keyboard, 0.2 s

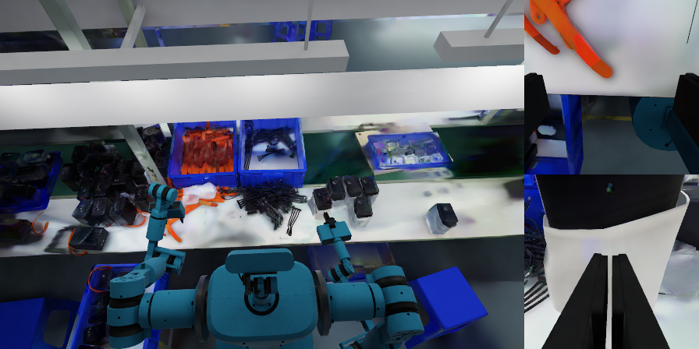R 298 1338 664, -18 22 96, 98 0 19, 2. L -453 1303 622, 0 100 1, 100 0 7, 72. Camera 1470, -1 83 56, 100 2 0

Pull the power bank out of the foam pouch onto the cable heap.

R> a11 r2 s4 q2 x2 L> w1 q1
